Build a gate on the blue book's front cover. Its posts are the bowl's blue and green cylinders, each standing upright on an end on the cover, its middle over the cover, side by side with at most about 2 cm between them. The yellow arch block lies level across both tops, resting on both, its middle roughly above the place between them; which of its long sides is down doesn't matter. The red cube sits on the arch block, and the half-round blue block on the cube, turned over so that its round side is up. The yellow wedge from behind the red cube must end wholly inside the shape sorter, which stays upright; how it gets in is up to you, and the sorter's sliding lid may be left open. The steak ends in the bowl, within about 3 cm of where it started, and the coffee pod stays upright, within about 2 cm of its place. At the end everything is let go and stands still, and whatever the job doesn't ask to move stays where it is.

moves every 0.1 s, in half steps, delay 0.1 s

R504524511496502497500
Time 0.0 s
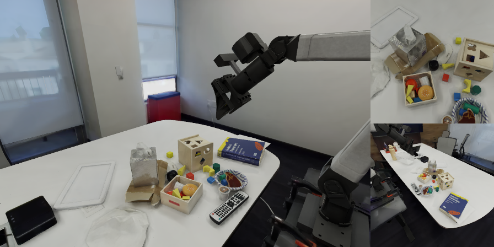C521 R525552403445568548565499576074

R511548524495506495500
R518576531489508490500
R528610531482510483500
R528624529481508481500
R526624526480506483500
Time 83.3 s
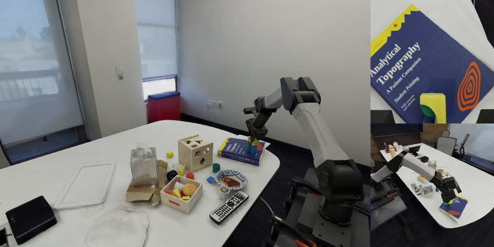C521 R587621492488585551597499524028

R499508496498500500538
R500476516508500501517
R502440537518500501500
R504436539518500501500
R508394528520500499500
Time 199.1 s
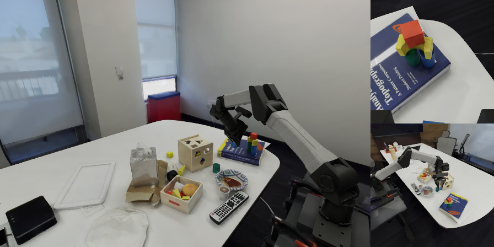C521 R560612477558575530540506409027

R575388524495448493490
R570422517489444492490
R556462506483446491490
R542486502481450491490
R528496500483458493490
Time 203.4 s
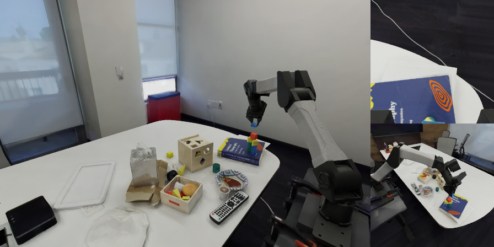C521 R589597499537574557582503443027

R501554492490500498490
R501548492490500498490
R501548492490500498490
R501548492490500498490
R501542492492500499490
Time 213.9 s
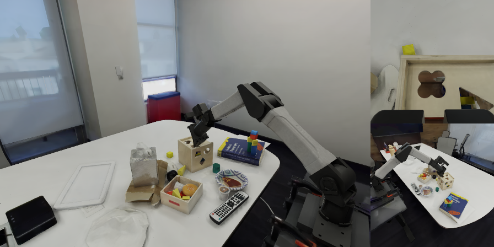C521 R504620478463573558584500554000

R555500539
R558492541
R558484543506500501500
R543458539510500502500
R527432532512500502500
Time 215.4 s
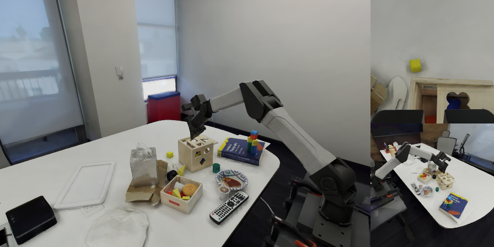C521 R500610482459571557582501558000

R496568501496510497500
R505558509500508498500
R512544516502508500500
R527520524504506501500
R542510529502506500500
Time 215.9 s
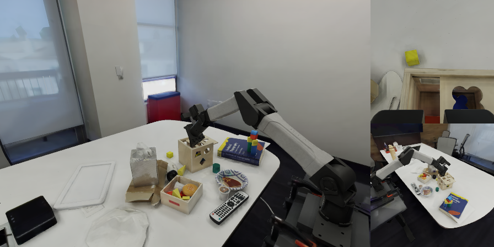C521 R499622482461572557583501556000

R552510530
R563510536
R554510530
R549510526
R541510520
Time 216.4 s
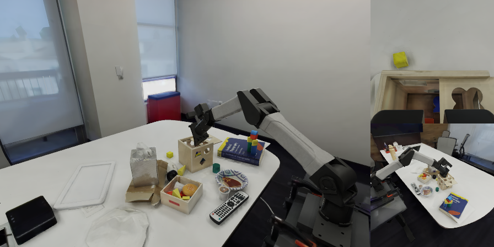C521 R506622487461572558584502554000

R538510518
R536510518
R536512518
R534510517
R534512517
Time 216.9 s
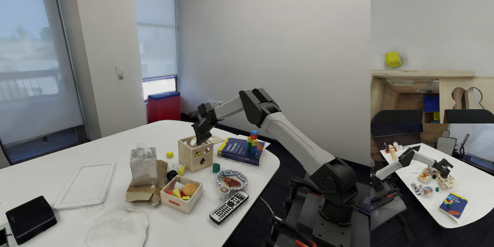C521 R509622489461572558584501555000

R536510518
R534510517
R530512515
R524510512
R521510509
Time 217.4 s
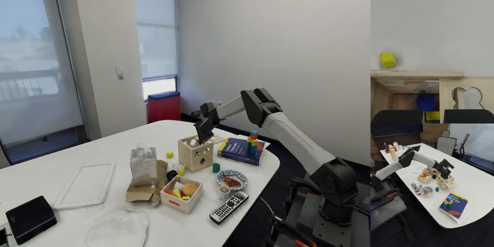C521 R512622491461571558584501555000

R519510507
R519510507
R519512507
R517510507
R514510504
R508510501
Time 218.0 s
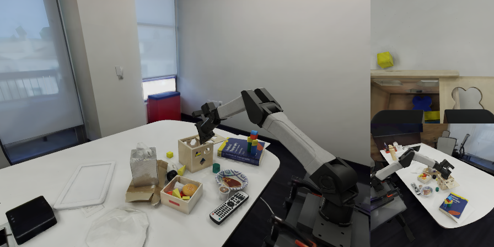C521 R514622491461571558584501554000

R502508498
R500506498
hold
R498496500
R498496500
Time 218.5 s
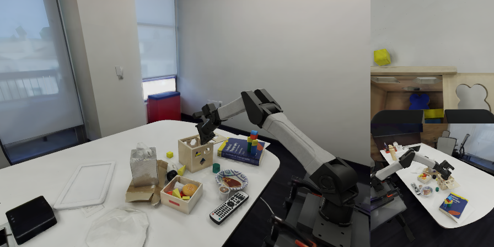C521 R514624491462572558584501554000

R498496500
R498496500
R498496500
R498496500
R498496500
R498496500
hold
R487458492504500501500
R478420487508500503500
R474380470508504503500
R461338454509506507500
R456348467513504510500
R447348460515516519500
R454368442511528522500
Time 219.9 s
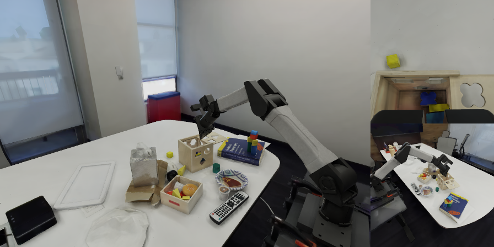C521 R511609486464571561585499552000

R461404425503540521540
R457420423501544522540
R459438425501548522538
R464450430499552522516
R469476435499552520500
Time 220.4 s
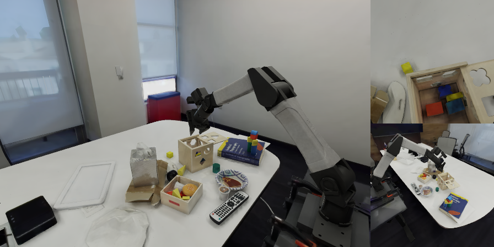C521 R504599472473568568595505532047

R471496439499552518500
R479496454500540514500
R472500457504542517500
R466514456505544519500
R465540452503544519500
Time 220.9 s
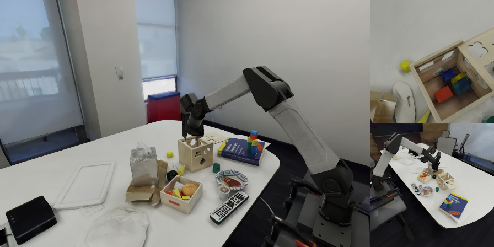C521 R498601463488567573599511506047

R461564452502542516500
R468580457498538512500
R470584461500540514500
R459570463505542519500
R455536477509536522500
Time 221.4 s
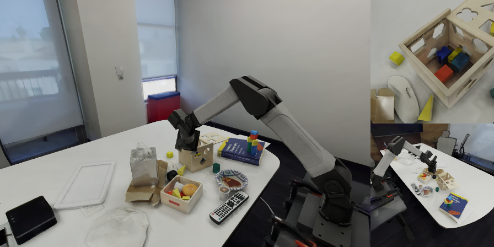C521 R493616453503567575597515483047

R444528479511536524500
R444528481510538526500
R449526486511534524500
R464532497509526522500
R476530509507518517500
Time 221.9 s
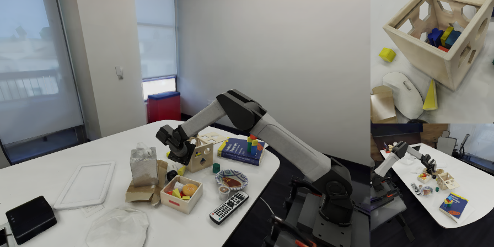C521 R486626449514564575591523464047

R483526518506514513500
R485520518504510511500
R485512516504508511500
R488508514502504510500
R488506514503504509500
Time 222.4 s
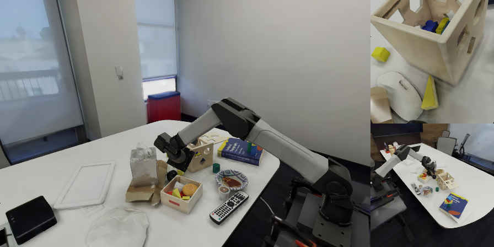C521 R485633450516563576587527459047

R490508515501502508500
R492510515501502506500
R492512515499502506500
R492510515
R490504511
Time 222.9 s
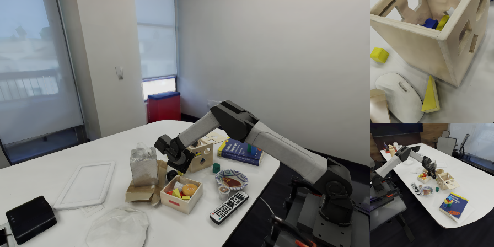C521 R485635452516563576587528458047

R491498507
R487496504499498506500
R487496504499498506500
R487496504
R490496502
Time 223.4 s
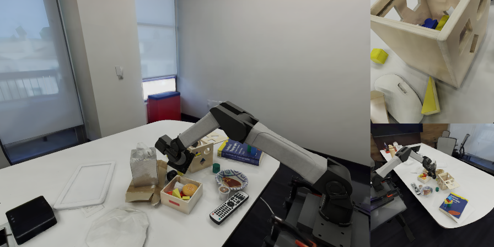C521 R485636452516563576586528458047

R490496502
R491498503
R494500501
R496500501
hold
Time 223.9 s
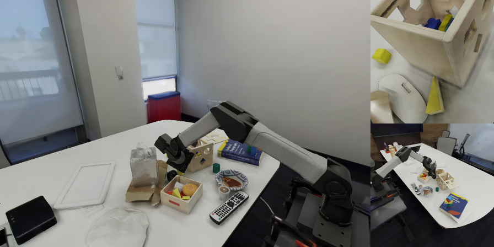C521 R484635453515563576586530458047

hold
R503508509
R505514517502502498500
R508520526
R512520528
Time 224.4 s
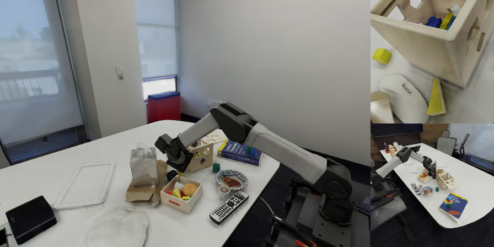C521 R483637454514563576585531458047

R511518524
R507512521
R503510519
R501512518
R504514517
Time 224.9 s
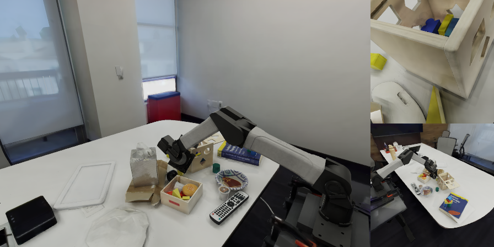C521 R485640459516563576585531457047

R505516517
R505516517
R504514517
R502508510
R502508510
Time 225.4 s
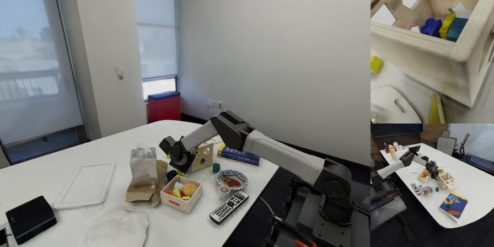C521 R486643463516563576585531457047

R500508510
R502508510
R504510511
R504510513
R504510511
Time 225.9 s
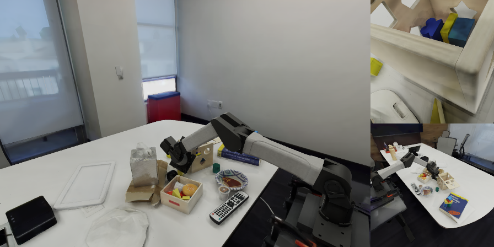C521 R486645466515563576585531458047

R505508505
R504504501
hold
hold
hold
R500502500500498498460
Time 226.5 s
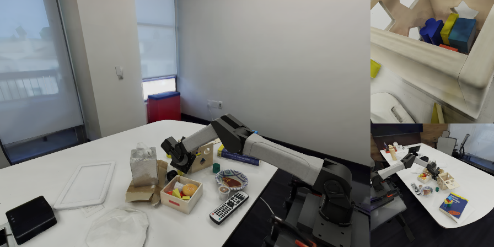C521 R487646467515563576585531458047

R500502500500498498460
R500502500500500498476
R502502498500500498489
R502500498500500498489
R503502496500500498489
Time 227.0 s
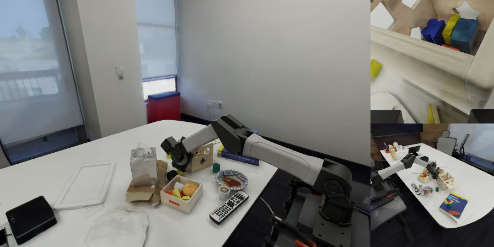C521 R486646467515562577586531458019

R498458500502500500490
R493414503504500503490
R495370503
R493328507507500505490
R481338515510500512490
R483330516510498512490
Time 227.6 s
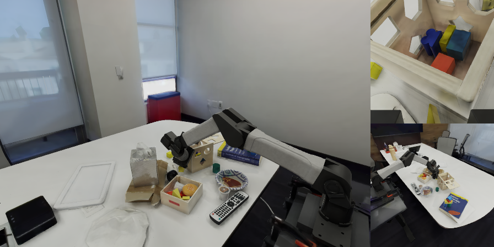C521 R488636466517564575587527458019

R495336505507498507490
R506332501502490500490
R509318507502484502490
R504350511503486505490
R512344516501478504490
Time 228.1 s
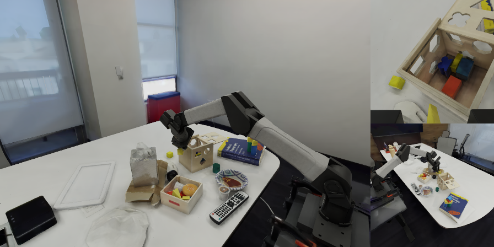C521 R488612466514564576589526462019

R518340513498470500490
R524354512491460493490
R524358516491456493490
R522374517491452495490
R520390513491450493490
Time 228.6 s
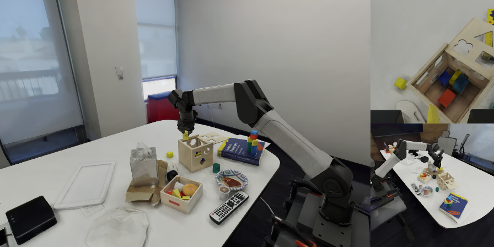C521 R495596469506570571596516477019

R518400513495448495490
R514406516501446496490
R516432515501444496490
R516442517503444496490
R515468521505444497490
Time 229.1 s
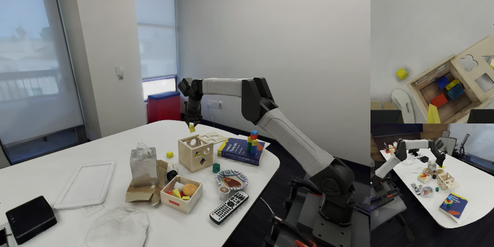C521 R500589473491576564600508505019

R516500517503446492490
R512504504501458494490
R512520502501458494490
R509530509503456494490
R509518505503464496490
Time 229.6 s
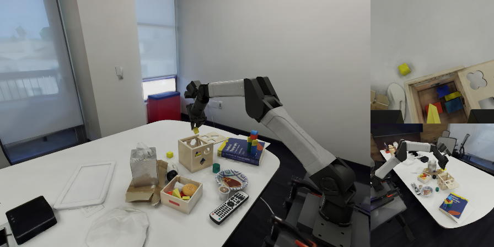C521 R503596479477576560595504532019

R510524514505464497490
R509542522507460497490
R505556519505462497490
R506574513501466494490
R503586505495474493490
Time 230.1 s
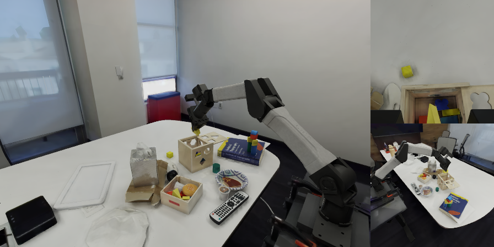C521 R505600485464572559586501551019

R500586502495478493490
R493576505498486498490
R488556514502490500490
R490526513504494503490
R490520515
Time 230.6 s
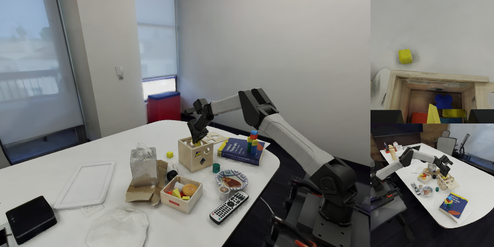C521 R505618485461576552580500560019

R490516515
R492520515
R494520511
R493516509
R490508511
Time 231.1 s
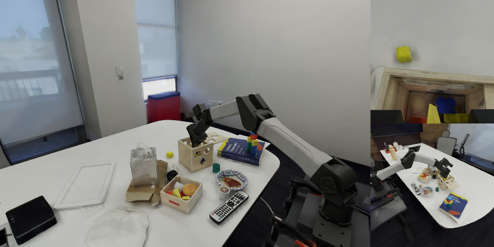C521 R504625487460576552579500561019

R490504511
R490502511
R489504508
R489504508
R491500507
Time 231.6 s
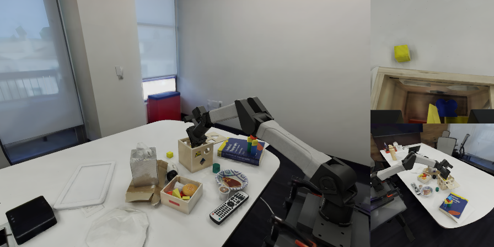C521 R503628488460575552579500561019

R493496505
R491492505
R491490505
R491490505
R493490505
R493492505
R496494501
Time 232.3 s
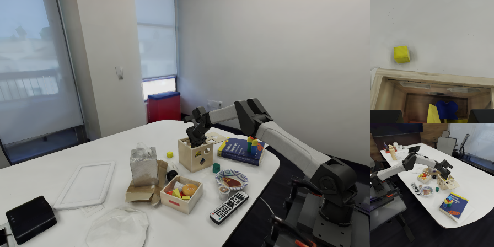C521 R503628488460575553579499561019

hold
hold
hold
hold
R500502498498500500514
R502502498498502500514
